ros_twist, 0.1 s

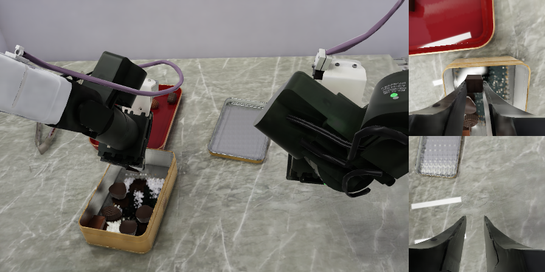R 214 -139 138, 81 -12 -58, -15 -99 1, 27. L 304 155 44, 55 -12 -83, -23 -97 -1, 27. Camera -138 12 516, 73 2 -68, 0 -100 -2

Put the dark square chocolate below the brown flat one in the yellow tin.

right_twist: {linear: {x: 0.000, y: 0.000, z: 0.000}, angular: {x: 0.00, y: 0.00, z: 0.00}}
right_gripper: {position: 0.026}
left_twist: {linear: {x: 0.005, y: -0.002, z: -0.013}, angular: {x: 0.06, y: 0.03, z: -0.03}}
left_gripper: {position: 0.020}
